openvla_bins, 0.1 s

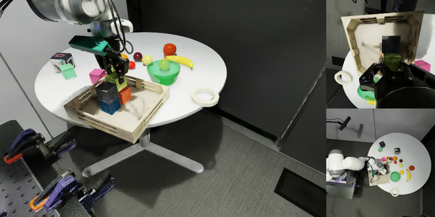R -178 -111 702, 2 76 65, -87 -31 39, 48. Camera 483, -1 -76 -65

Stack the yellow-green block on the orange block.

128 128 128 128 128 128 26
